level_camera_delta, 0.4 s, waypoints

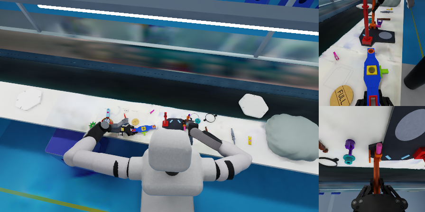R 182 1181 506, 0 80 60, -100 -4 6, 16. L -219 1270 462, 76 64 14, 18 0 -98, 28. Camera 1297, -2 88 47, 100 2 0

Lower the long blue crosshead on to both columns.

R497499501500500496484 L500500500500500500472
